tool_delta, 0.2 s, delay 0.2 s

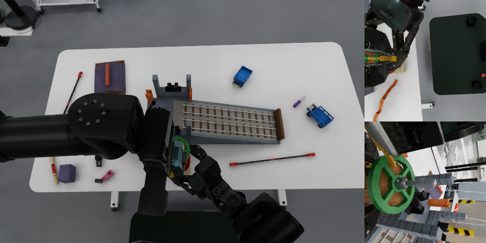R -48 741 205, -60 45 66, 75 4 66, 64. L -51 663 137, 4 100 -4, -99 4 10, 9. Camera 860, -3 92 39, 100 4 0

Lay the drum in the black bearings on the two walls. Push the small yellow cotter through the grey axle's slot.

R500500500500500500459 L491494506496499498491
